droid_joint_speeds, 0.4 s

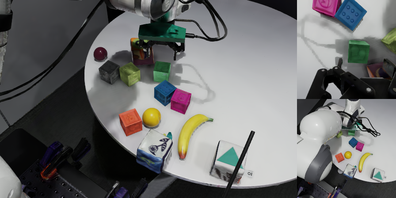R joints 1 35 3 -104 -4 139 -19, 646 47 93, -1 -2 -100, -44 90 -1, 88. Camera 17 -341 754, 53 37 -77, 58 -82 0

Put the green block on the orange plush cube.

[-0.01, 0.02, -0.02, -0.03, 0.01, 0.05, 0.02, 0.00]
